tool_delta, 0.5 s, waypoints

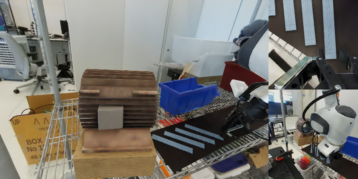R 363 329 384, -36 92 18, 48 1 88, 36. Camera 365, 3 42 91, 100 -7 0

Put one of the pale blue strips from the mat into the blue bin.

R495503520500501498499
